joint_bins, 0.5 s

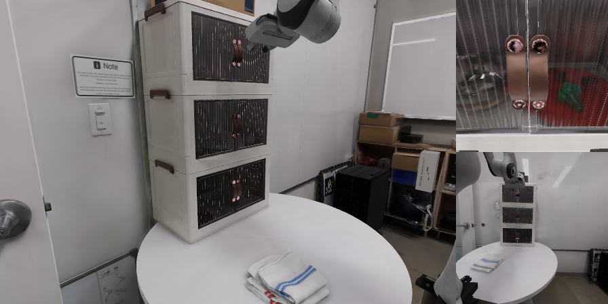R joints 19 -12 -23 -127 10 174 29, 621 -74 685, 86 0 -51, 0 -100 0, 64. Camera 42 605 532, 71 -66 -23, -68 -73 -1

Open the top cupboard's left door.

146 160 111 161 172 122 96 217
